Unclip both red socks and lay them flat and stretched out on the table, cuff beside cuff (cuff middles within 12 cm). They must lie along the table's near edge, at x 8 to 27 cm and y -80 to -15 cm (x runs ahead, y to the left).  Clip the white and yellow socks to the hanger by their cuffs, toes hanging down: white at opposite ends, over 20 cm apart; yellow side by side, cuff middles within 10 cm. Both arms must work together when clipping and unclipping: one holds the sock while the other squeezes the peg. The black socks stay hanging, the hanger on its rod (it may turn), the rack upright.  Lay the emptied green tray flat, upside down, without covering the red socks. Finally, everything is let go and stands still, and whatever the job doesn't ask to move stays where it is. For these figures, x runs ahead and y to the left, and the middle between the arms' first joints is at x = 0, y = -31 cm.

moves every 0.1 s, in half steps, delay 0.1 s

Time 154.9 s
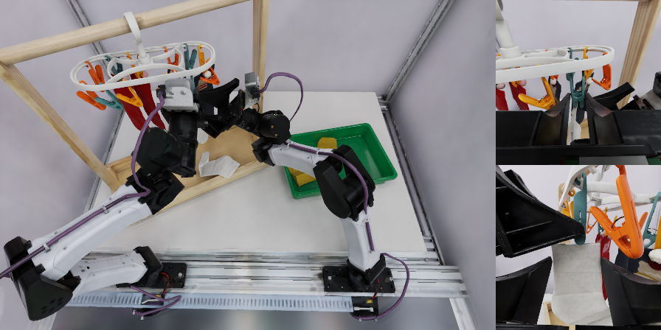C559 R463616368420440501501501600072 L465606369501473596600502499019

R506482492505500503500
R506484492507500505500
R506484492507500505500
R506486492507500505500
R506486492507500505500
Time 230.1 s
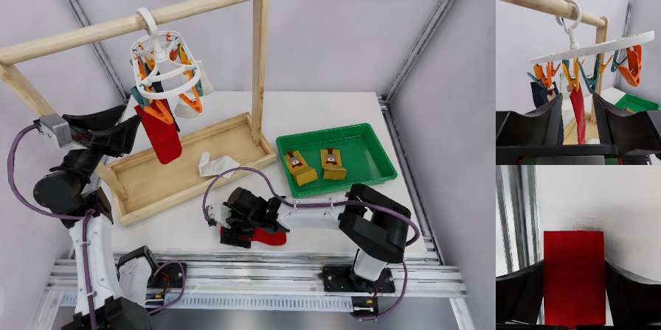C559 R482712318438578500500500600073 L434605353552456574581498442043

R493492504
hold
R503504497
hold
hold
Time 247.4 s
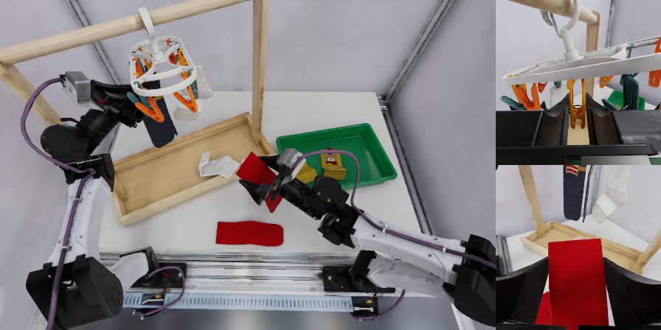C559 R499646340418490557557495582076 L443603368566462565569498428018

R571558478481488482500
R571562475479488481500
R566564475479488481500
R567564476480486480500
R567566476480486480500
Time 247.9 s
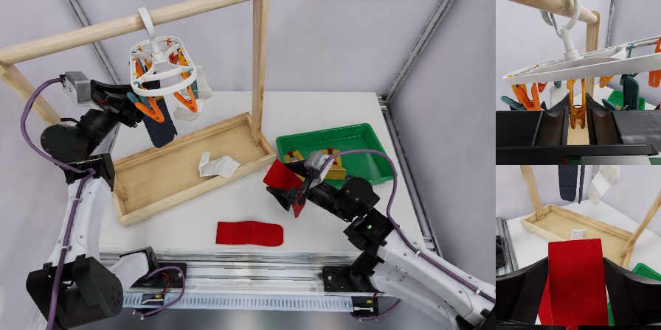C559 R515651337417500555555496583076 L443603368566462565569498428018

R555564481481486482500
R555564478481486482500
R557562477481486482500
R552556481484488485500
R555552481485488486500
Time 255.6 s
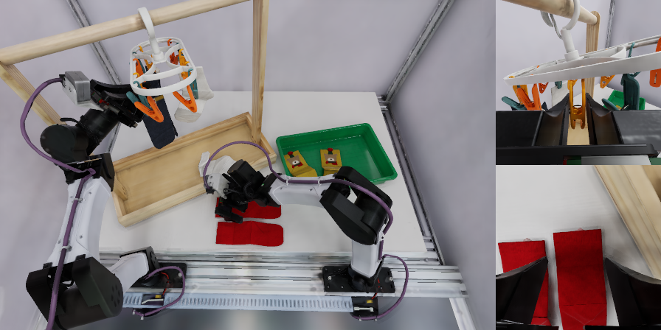C559 R478711339432573506510501599085 L443602368566462565569498428018

R572442470501492480500 L505514509
R588464461499490472500 L502514509
R601482455498488467500 L499514511
R601502457497490469500 L495514512500498500514
R598518457496490471500 L495514515
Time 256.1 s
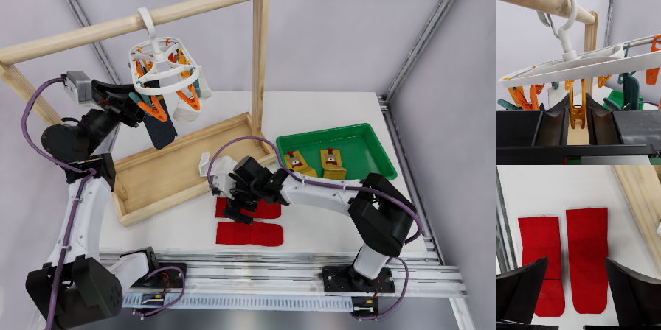C559 R487702334439579504507500600085 L444602368567462564569498427019

R586536465497494479500 L493514517500498500505
R573544474497496484500 L493516517499498498495
R552538484501496492500 L490514516499498498504
R530528495 L492514515499498498506
R514520501504496502500 L492514515499498498513
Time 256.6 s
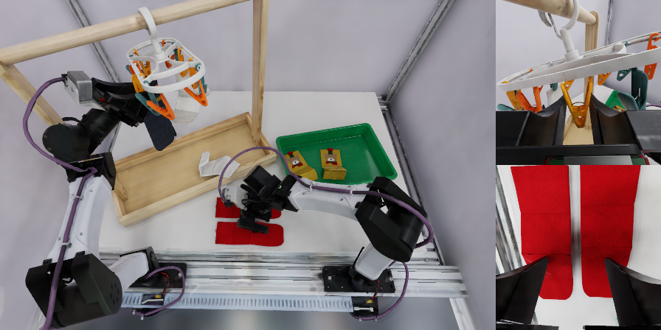C559 R499711328449586500505502600085 L444602369567461563569499427032

R508520503 L492514515497498500509
R510516502 L488512510496498498507
R513516499 L484512506
R520486501 L480510501
R525454505 L480510496
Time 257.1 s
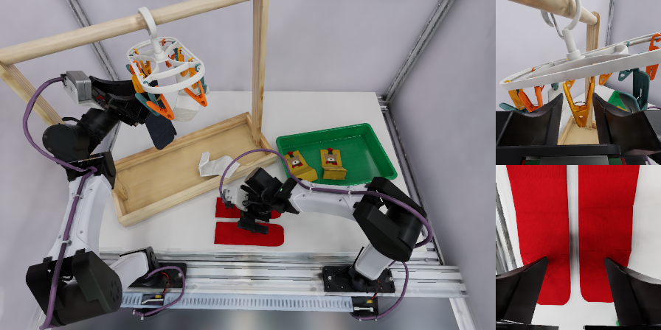C559 R498711329447585502504500600085 L443602370566461564569499428041

R527456503 L486512496
R524428506502498499500 L489512494
R522408507 L491512492
R534406515501506502500 L489512491
R546412526501512502500 L488512489
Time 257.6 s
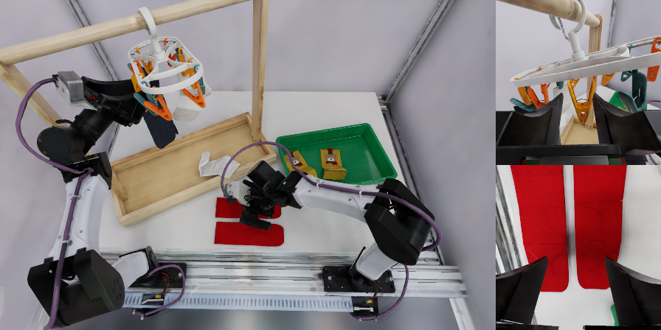C559 R500704331448585503505500600085 L440602369565460565570498429041

R567438534500524500500 L492508491
R579458540500532500500 L493504492
R585470546500540500500 L496500493
R587476549501544502500 L498496494
R570490526499534498500 L498494494
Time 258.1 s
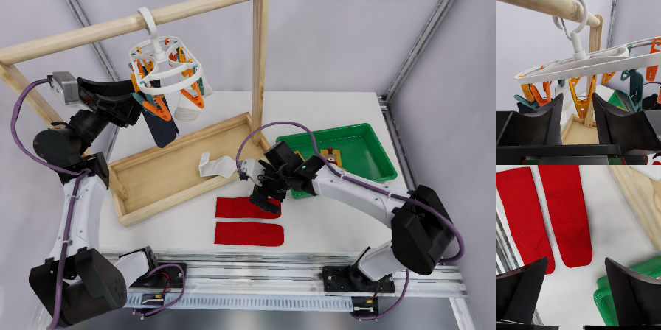C559 R511692344447583518526496596085 L438601368565461565570497428041

R570496526497534500500 L499496496
R570496532498536501500 L497502497
R559496525500530503500 L499506498
R567490534503536503500 L499506498
R565486539505538503500 L499506498
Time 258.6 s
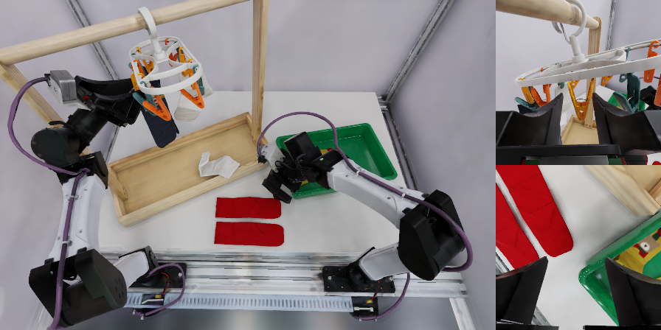C559 R523692351451583528547497588085 L439600367565461564569498428041

R553488531505530503500 L499506498
R563488538505536503500 L499504498
R565488539504538505500
R555490529504532505500
R564488537505536503500 L498504501
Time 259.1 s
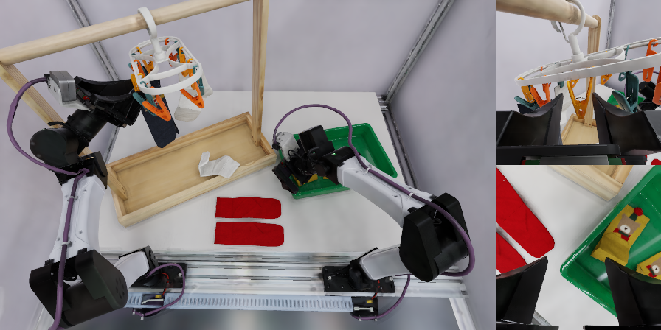C559 R533691360458581540565496576085 L439600367566461564569498428041

R564486540507538505500
R553486531505530503500
R561486540507536505500
R562484544507538505500
R551484538507532505500
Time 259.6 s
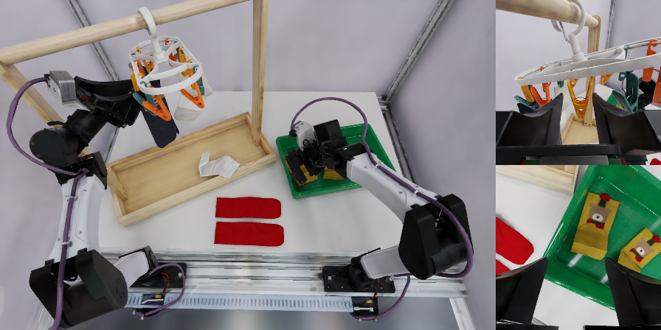C559 R542690366464580549578496563085 L438601367566462565569498428041

R559484547507536505500
R562482553507538505500
R549484547505532503500
R559480555508538503500
R561478558508540503500
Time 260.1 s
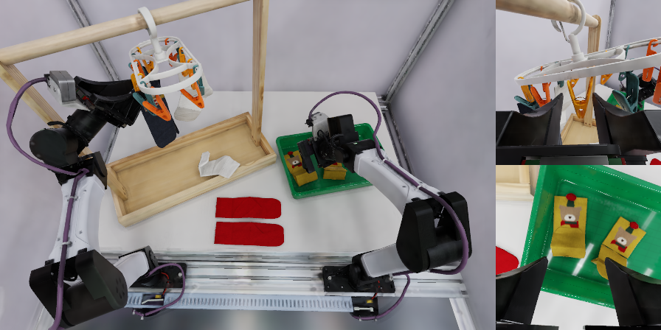C559 R553689374474578557589497545085 L438601367566462565569498428041

R550478549508532503500
R563478557508538503500
R564478558508540503500
R553478549508534503500
R563482554510538502500
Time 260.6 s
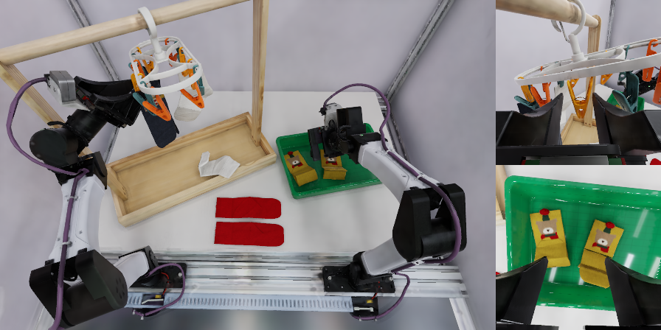C559 R564688384486576563597499522085 L438601367566462565569498428041

R564484553510540502500
R556484549510534502500
R553498546508532501500
R546508537507526502500
R535508531507522502500
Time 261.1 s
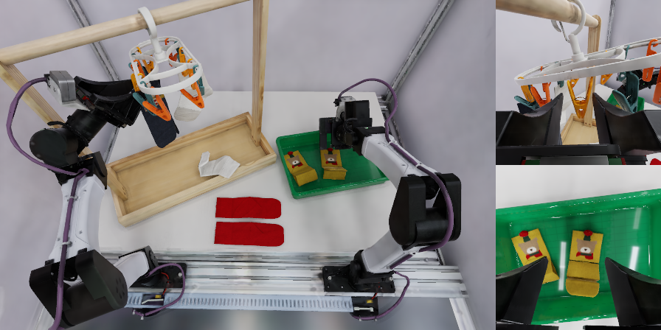C559 R571689390496575566600500506085 L438601367566462565569498428041

R528512523506516500500
R520510517507510499500
R513512512507506499500
R514520507504506499500
R514528498
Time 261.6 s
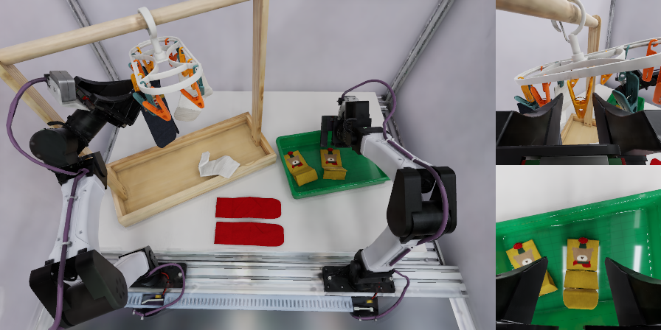C559 R573691394499573569600501500085 L438601367566462565569498428041

R516532494
R515532493
R516530494
R516526494
R515520493
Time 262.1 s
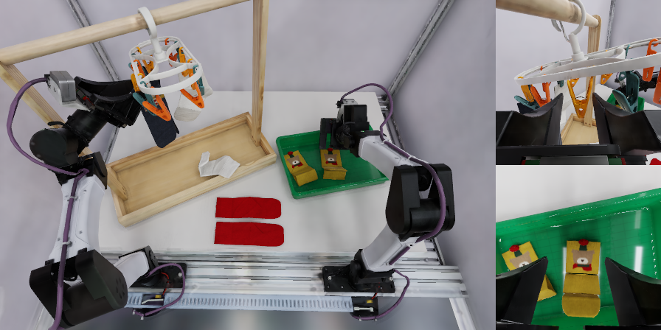C559 R573695394500573569600501499085 L438601367566462565569498428041

R515514493
R515512493
R515512493
R513512491
R513512491
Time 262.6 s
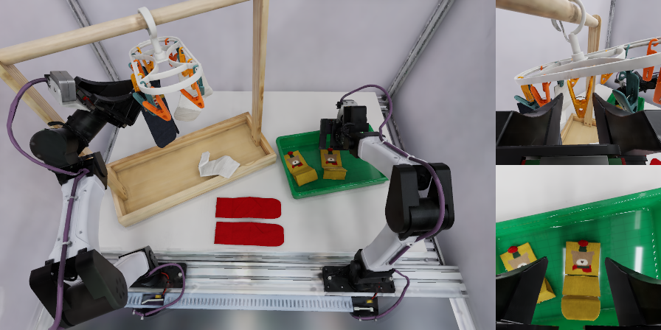C559 R574696394500572569600501498085 L438601367566462565569498428041

R509508492
R505502496
hold
R498496501
R498496501
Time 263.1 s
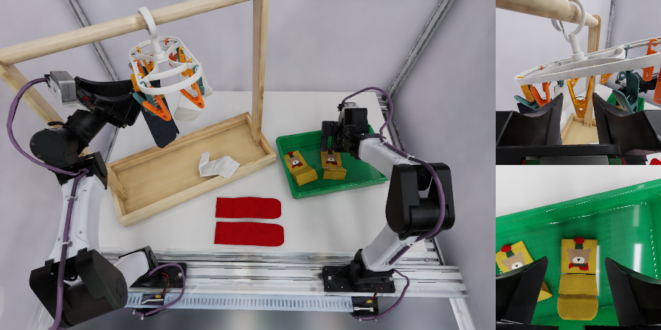C559 R575697393502573568600500497085 L438601367566462565569498428041

R498496501
R498496501
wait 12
R501516502
R503532503502502499500
R504534502
R504548499
R506552498496504498500
R506550498
R506544498
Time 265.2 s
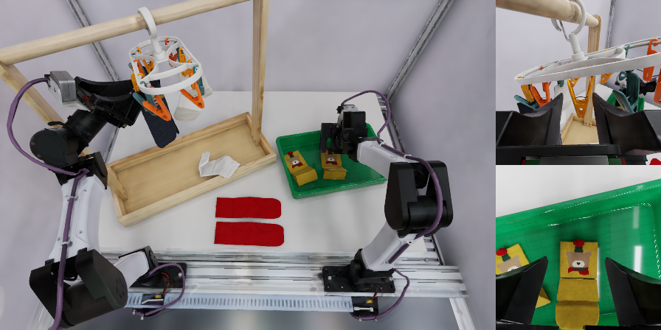C559 R576701394502572569600500497085 L438601367566462565569498428041

R505538496
R503536497
R503538495
R503542495
R505542493
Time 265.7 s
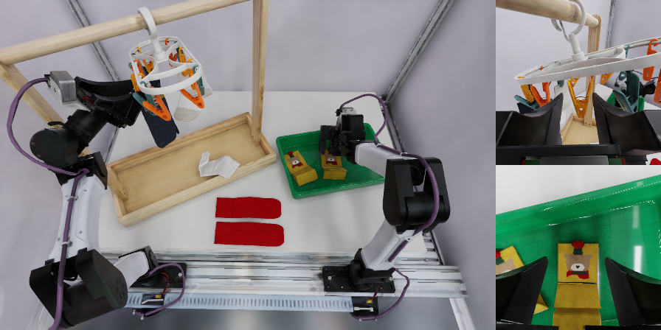C559 R576705395503572570600500496085 L438601367566462565569498428041

R503536495
R505530493
R503524495
R503524492
R503524492
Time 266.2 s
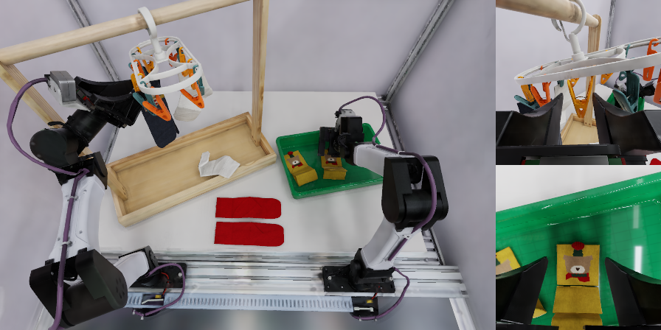C559 R576706395503571570600500496085 L438601367566462565569498428041

R504524489
R503522492
R502514493
R502504499
hold
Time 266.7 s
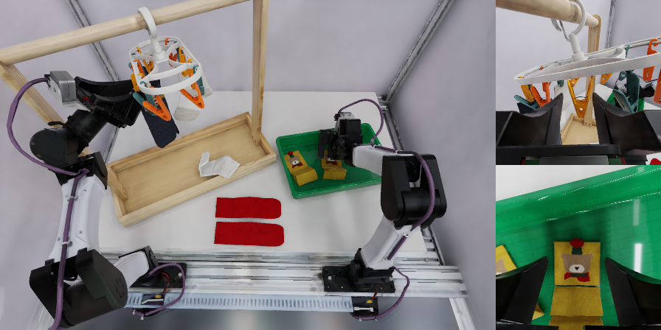C559 R576709394504573568600499495085 L438601367566462565569498428041

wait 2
R500504500
R500508500
R502514499
R502518499
R502520499
R500518500
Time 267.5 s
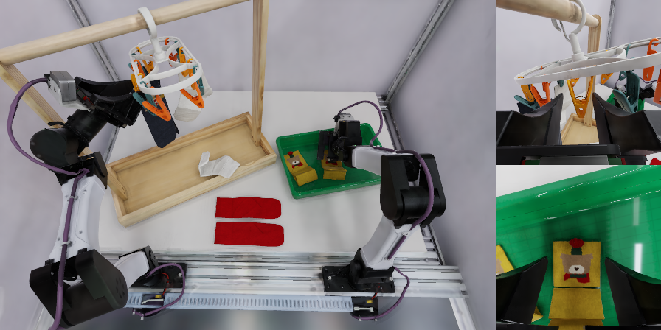C559 R576711393504573568600499495085 L438601367566462565569498428041

R501510502
R501504502
hold
hold
hold
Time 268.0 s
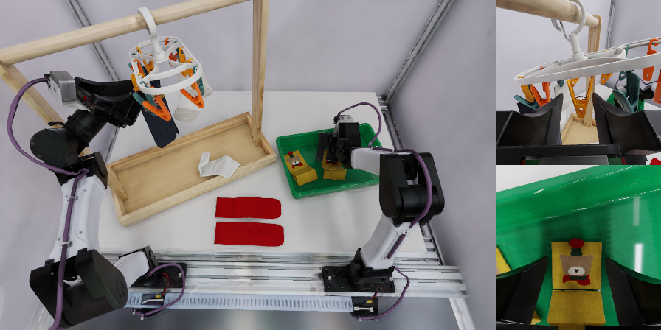C559 R576713394504573569600499495085 L438601367566462565569498428041

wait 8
R499504498
R499506498
R499506498
R499506498
R500506497
R499506496
R499506496
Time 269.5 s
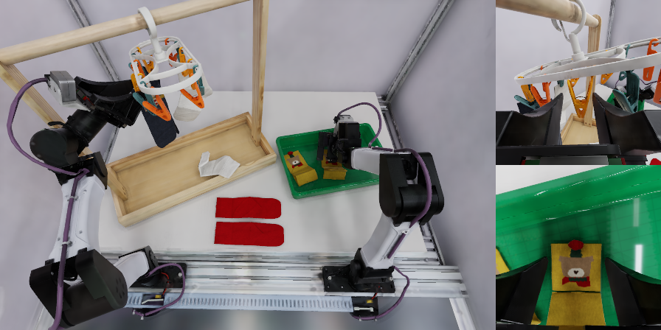C559 R576713394504572569600500495085 L438601367566462565569498428041

R499506496
R499506496
R499506496
R499506496
R499506496
R499506496
R499506496499500498495
R499506496499500498495
R499506496499500498490
R500506494496500498490
R500506494496500498490
R502506493496500498490
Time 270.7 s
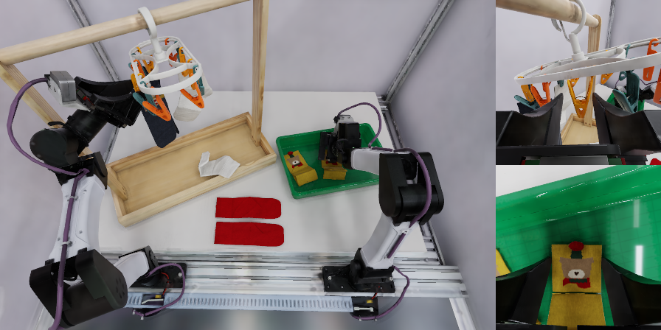C559 R576713394504571570600500495074 L438601367566462565569498428041

R502506493496500498495
R502506493496500498495
R502506493496500498495
R502506493496500498505
R502504493
R502506493
R502504493
R503504495
R503504495
R503504495
R503492495
R503478495
R502464493499500498500
R502450493
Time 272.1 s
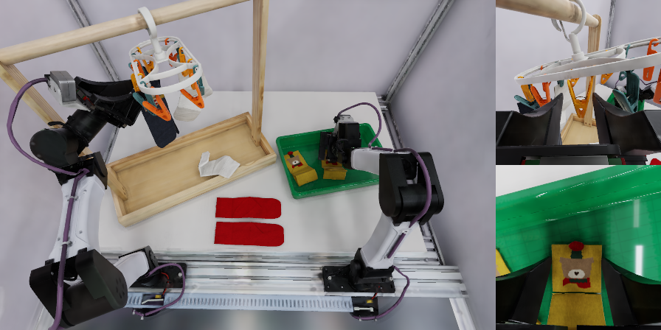C559 R576713394504572570600500495074 L438601367566462565569498428041

R502434493504500499500
R502418496510500499500
R500400500520498499500
R498382507531496499500
R497370508540494500500
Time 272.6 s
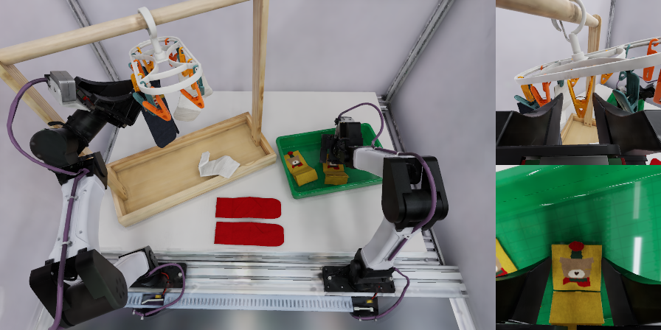C559 R577710389504576565600499495074 L438601367566462565569498428041

R497368508543494500500
R495368510545492500500
R492368509545492500500
R491366511547490502500
R491362514549488502500
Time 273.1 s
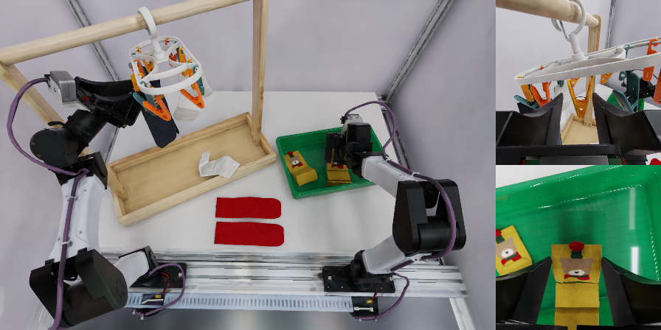C559 R577698384504569573600498496074 L438601367566462565569498428041

R489360515551486504500
R488360513552484505500
R485356513554484504500
R489352512555482505500
R486346512558482505500
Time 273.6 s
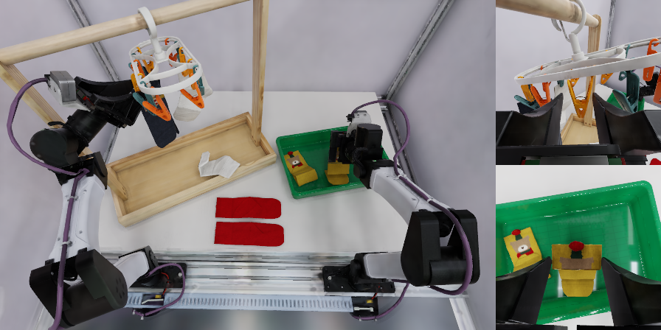C559 R576685381500558582600498501074 L438601367566462565569498428041

R485342510558480505500
R478342508558480505500
R474342507558478505500
R470340505558476505500
R467336502559474507500
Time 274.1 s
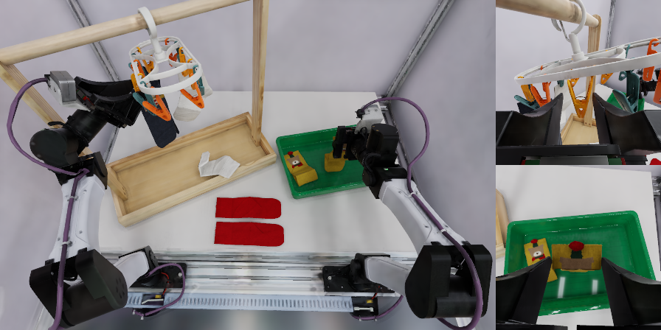C559 R574669379491541591600500510074 L438601367566462565569498428041

R466332500559474507500
R473352502552480505500
R470346499552478505500
R479364503546484505500
R483374504544486504500
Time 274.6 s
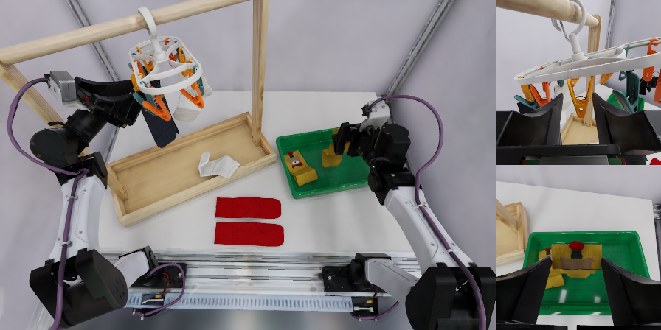C559 R571659378482530594598502518074 L438601367566462565569498428041

R487380506542490503500
R490384506540492503500
R490386506538494501500
R491388505538494501500
R492394507535494501500
